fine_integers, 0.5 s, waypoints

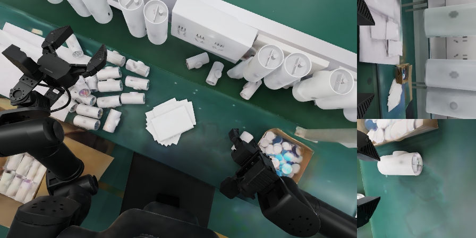R 303 -213 85, 43 -15 -89, 39 92 3, 63. L 485 342 264, 94 -25 -25, -26 -97 -2, 108. Camera 264 29 764, 7 2 -100, 23 -97 0
30294,-21254,8517,5346,26169,-882,6333,48498,34248,26387,23520,-3264,18282,10780

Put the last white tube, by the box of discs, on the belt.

29263,-22112,8517,5469,26372,-1049,6446,48498,34248,26387,23520,-3264,18282,10780
